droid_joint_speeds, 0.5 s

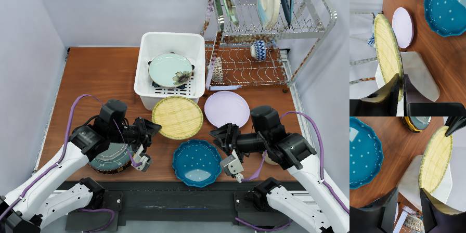R joints 31 44 50 -51 -42 -104, 157 -113 240, 11 84 -54, 42 45 79, 35. L joints -36 53 46 -33 37 101, 194 72 230, 14 -85 -51, -35 44 -83, 7. Camera -160 19 971, 48 -1 -88, 0 -100 1

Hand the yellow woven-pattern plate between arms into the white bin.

[0.00, -0.01, -0.01, 0.01, 0.00, 0.01, 0.59, 0.00, 0.01, 0.01, -0.01, 0.00, 0.00, 1.00]
